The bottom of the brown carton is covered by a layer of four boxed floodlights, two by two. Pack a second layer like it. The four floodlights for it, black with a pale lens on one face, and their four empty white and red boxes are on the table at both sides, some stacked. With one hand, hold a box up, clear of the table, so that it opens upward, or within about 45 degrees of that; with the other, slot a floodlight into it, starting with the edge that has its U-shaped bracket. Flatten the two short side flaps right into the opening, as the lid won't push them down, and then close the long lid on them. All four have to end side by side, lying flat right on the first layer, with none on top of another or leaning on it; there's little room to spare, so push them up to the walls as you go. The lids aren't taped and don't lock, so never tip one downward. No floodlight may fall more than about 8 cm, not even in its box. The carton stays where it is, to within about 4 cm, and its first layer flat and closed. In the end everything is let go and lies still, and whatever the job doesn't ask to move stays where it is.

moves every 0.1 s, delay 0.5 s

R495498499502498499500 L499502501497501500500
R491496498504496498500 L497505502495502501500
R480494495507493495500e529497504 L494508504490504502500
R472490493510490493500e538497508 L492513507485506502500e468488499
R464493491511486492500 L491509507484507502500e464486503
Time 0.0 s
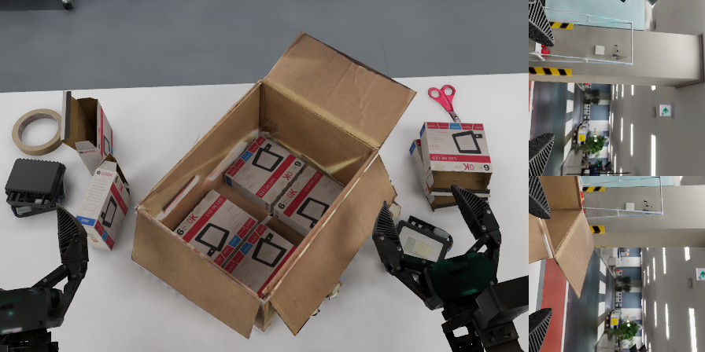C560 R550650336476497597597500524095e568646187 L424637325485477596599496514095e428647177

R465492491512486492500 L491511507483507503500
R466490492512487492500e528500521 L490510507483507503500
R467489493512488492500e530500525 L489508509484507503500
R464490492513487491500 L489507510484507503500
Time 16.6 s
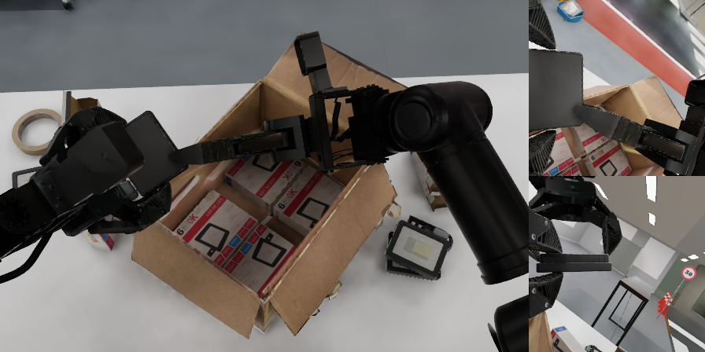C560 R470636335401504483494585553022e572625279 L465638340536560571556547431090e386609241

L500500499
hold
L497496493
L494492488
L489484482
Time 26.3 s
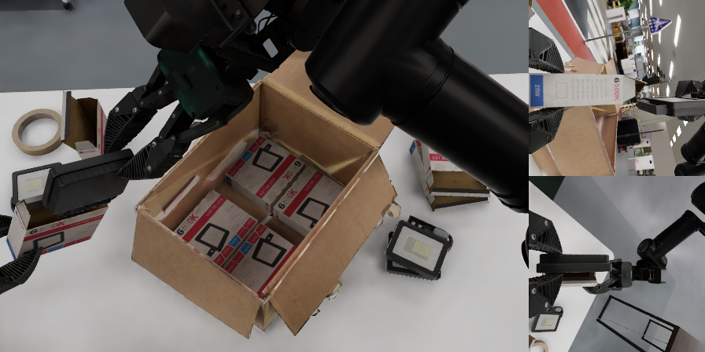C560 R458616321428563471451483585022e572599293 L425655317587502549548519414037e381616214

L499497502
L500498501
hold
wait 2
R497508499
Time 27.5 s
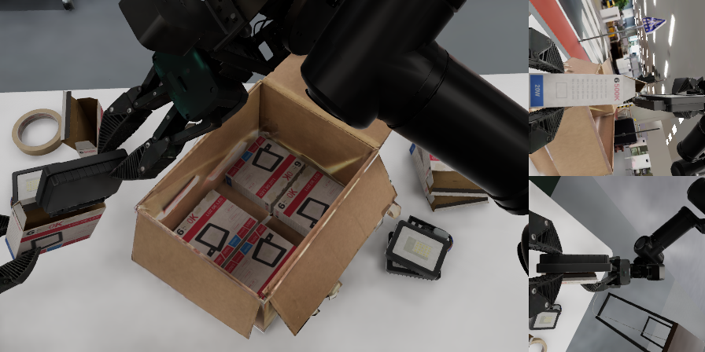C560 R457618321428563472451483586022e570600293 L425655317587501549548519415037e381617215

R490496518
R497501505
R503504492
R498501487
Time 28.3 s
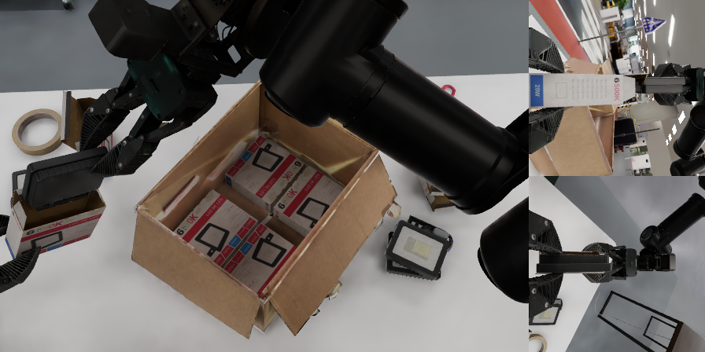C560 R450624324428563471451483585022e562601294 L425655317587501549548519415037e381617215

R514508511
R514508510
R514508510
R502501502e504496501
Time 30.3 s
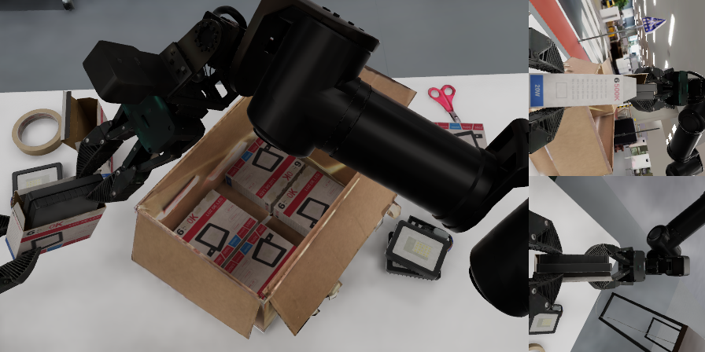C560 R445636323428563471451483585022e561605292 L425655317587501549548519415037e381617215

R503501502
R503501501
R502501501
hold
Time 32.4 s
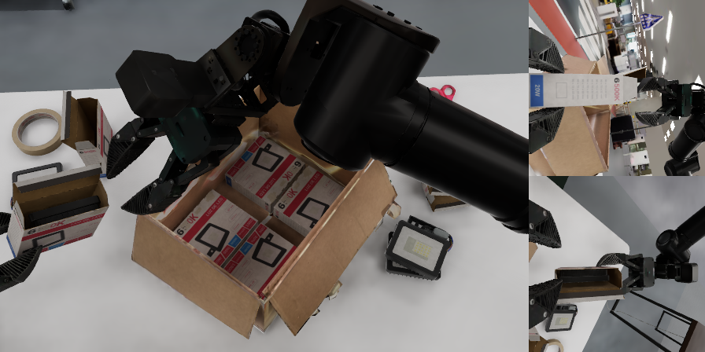C560 R458631320429568480455480587038e575602291 L427652316588500547546520414037e381616215

R508501497 L503494499501501500490
R507501498501502499500 L503496498
R507502498 L504496499500502500490
R504500498 L503497499
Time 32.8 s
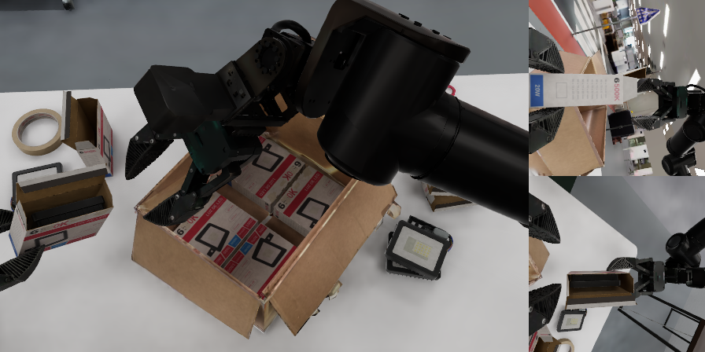C560 R463632318431570484457478588049e580602290 L429648316590500544543522413037e380615215

R502501500 L502496500
R501501500 L502496500501501500490
L501497500
hold
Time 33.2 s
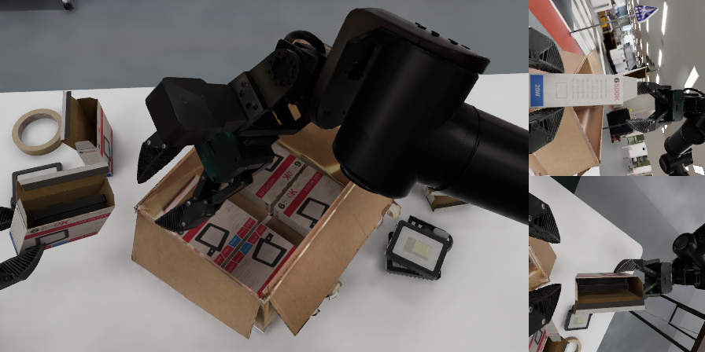C560 R466632317431571486459477588049e583602289 L431647315590500543542522412037e379614214

hold
hold
R497505503
R493510505
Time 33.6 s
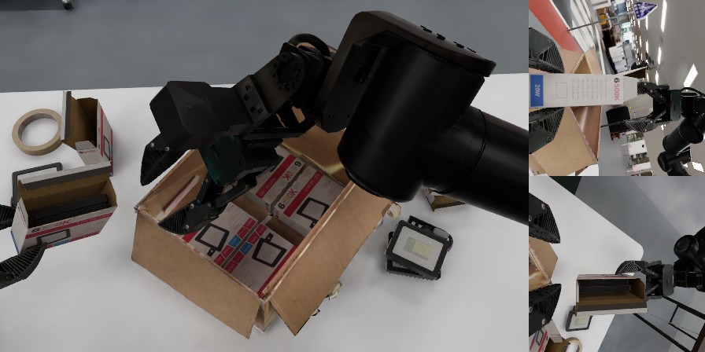C560 R467632317431572487459477588049e584602289 L431645315591500542541523412037e379613214

R488519505
R485526504
R480514495
R476498487
R473491485
R474495487
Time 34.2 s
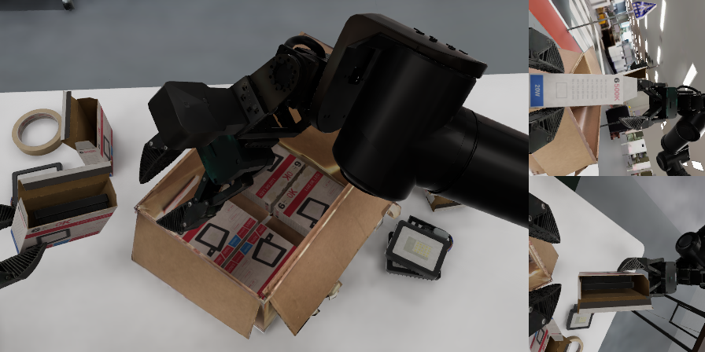C560 R464636319431571487459476588049e582603289 L431645315591500542541523412037e379613215

R482500492
R491503496
R500484495
R505465489
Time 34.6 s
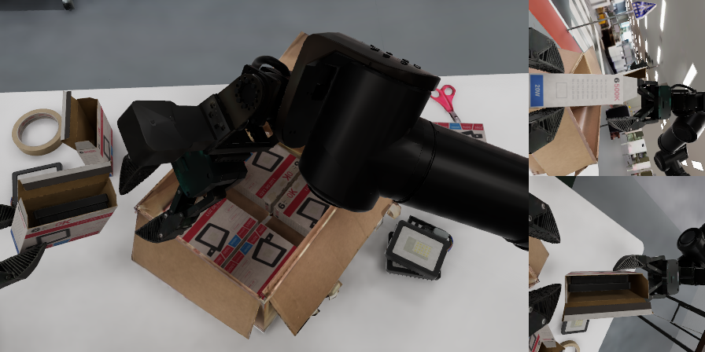C560 R456638316431571487460477589049e576605290 L431645315591500542541523412037e379613215

R491463487
R477476487
R479488487
R479487488
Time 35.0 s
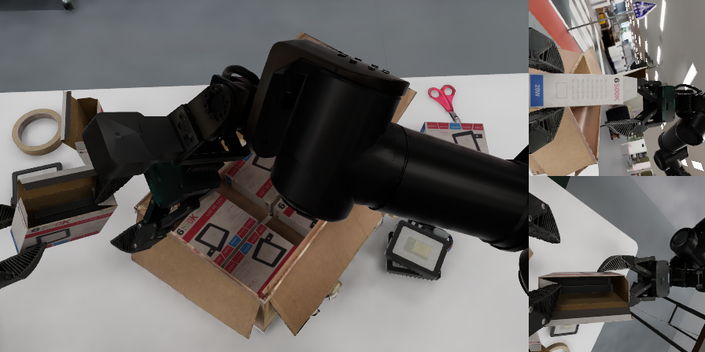C560 R452637313432572486460479589049e571604291 L431645315591500542541523412037e379613215

R475485487
R479486487
R480487488
R475485487
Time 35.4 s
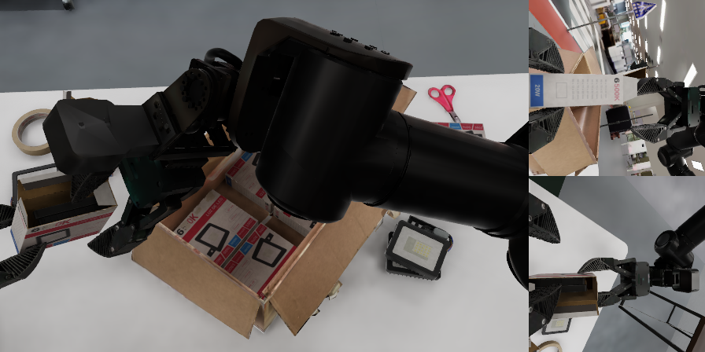C560 R447627307431571486459477588049e566600293 L431645315591500542541523412037e379613215

R480487488
R485504497
R485520504
R501524506
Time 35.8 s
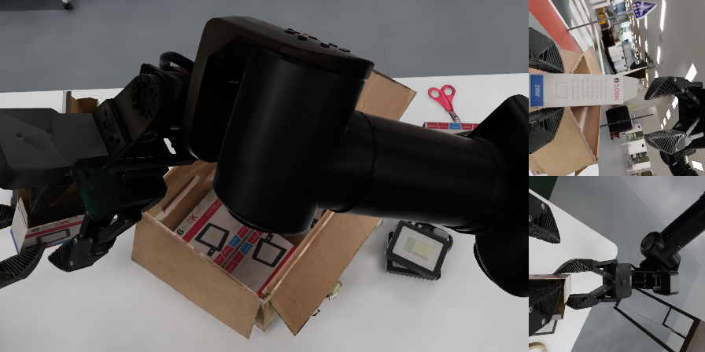C560 R440622303432572487460478589049e558598294 L431645315591500542541523412037e379613215

R519520511
R523519516
R518520513
R510516506e512501499
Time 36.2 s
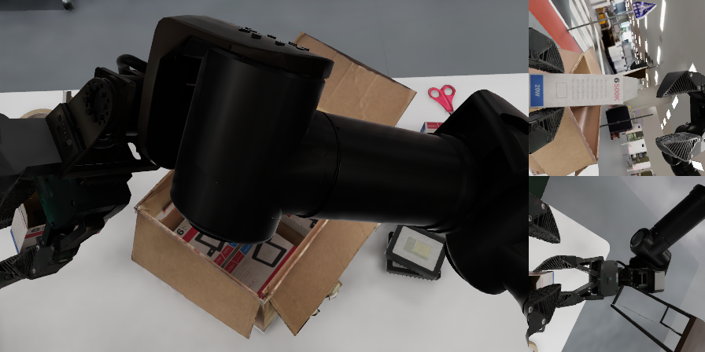C560 R432623301431571487459477588049e554598294 L431645315591500542541523412037e379613215

R503510503e505498500
R513485501
R527463501
R520461516
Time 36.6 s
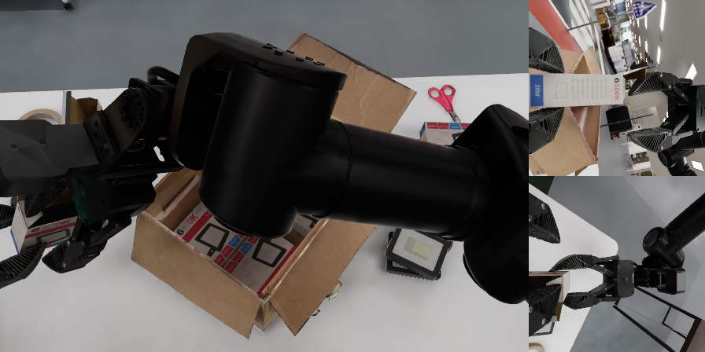C560 R439630306431571487459477588049e559601294 L431645315591500542541523412037e379613215

R507475526
R503486526
R501493514
R498499511
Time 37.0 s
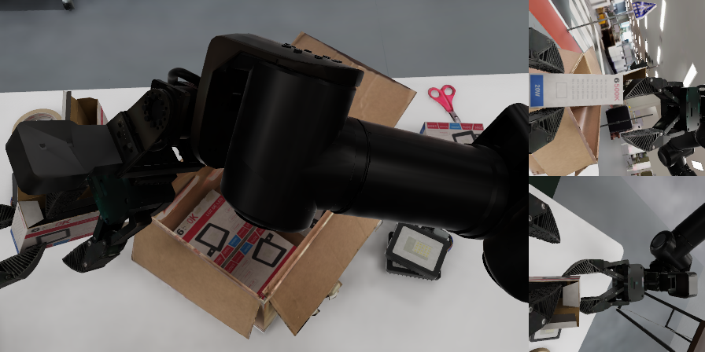C560 R445626306432572486459479589049e563599294 L431645315591500542541523412037e379613215

R497502512
R498502514
R498502511
R498501508
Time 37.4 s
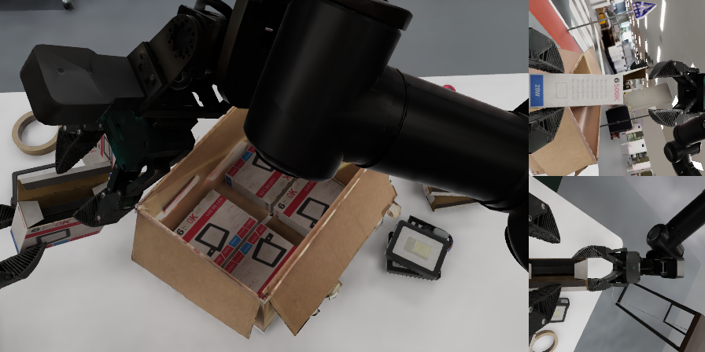C560 R447619315431571487460477589049e565593295 L431645315591500542541523412037e379613215

R498501507
R498501507
R498501507
R498501506
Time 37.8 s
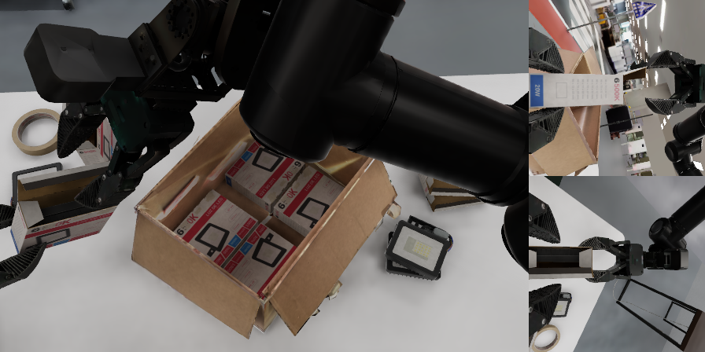C560 R446619319431571487459477588049e564593295 L431645315591500542541523412037e379613215

R498500503
hold
hold
hold
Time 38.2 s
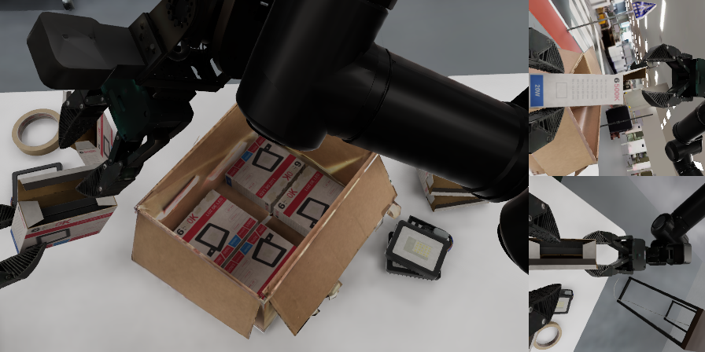C560 R446620322431571487459477589049e563592296 L431645315591500542541523412037e379613215

hold
hold
hold
R497505500
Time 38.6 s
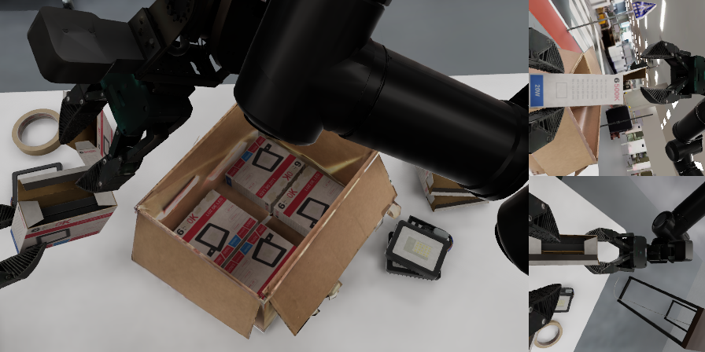C560 R446620323431571487459477588049e562592296 L431645315591500542541523412037e379613215

R495509501
R492517500
R490522500
R499516489
R508507480
R512502478
R511502480
R508506482
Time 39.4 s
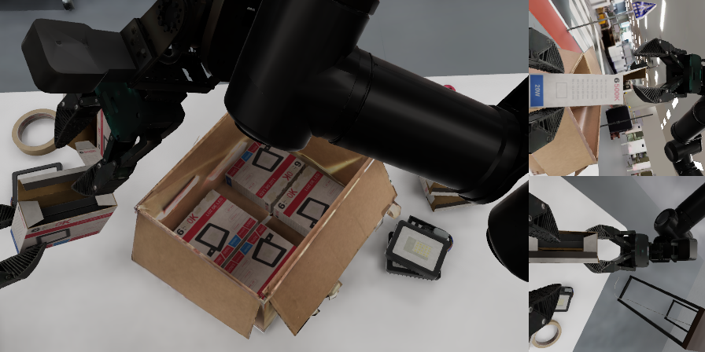C560 R442625324431571487459477588049e562594295 L431645315591500542541523412037e379613215

R505508485
R504508488
R501508493
R499508497
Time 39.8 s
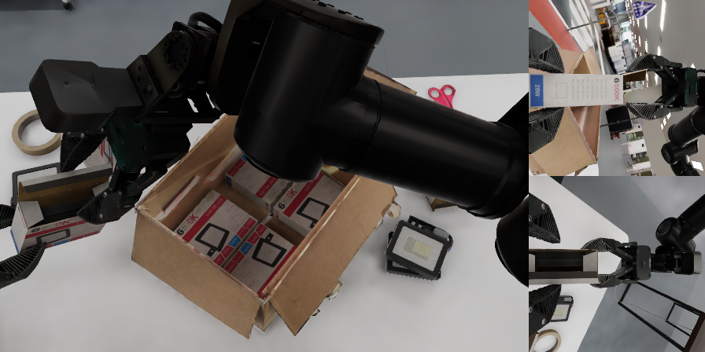C560 R446627315431572487459477588049e565597294 L431645315591500542541523412037e379613215

R499509498
R498509498
R498507498
R498506498
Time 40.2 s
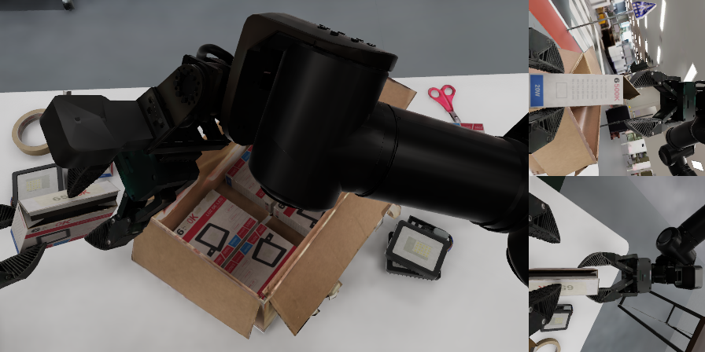C560 R447630311431571487459477588049e568600293 L431645315591500542541523412037e379613215

R497507499
R498505500
R500503500
hold
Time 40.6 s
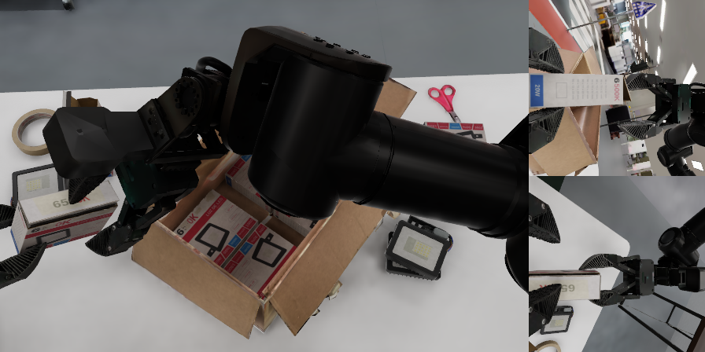C560 R446633310431571487459477588049e568601293 L431645315591500542541523412037e379613215

hold
hold
hold
R504496500
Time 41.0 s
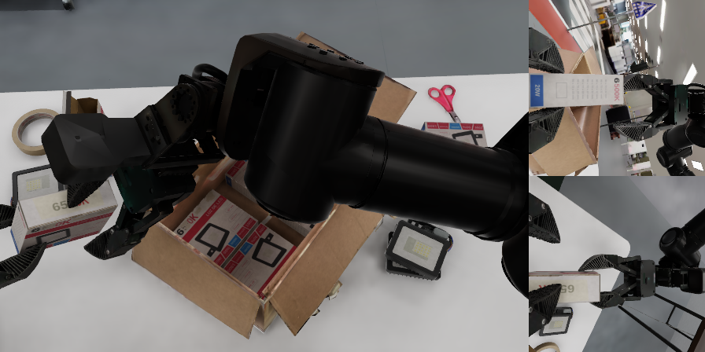C560 R446634310431571487459477588049e567602293 L431645315591500542541523412037e379613215

R508491500
R517481503501501500500
R524473505501503500500
R517479504
R521490506500506501500 L501500500
R530496507498511501500 L501499500
R527497507498510501500 L501499500
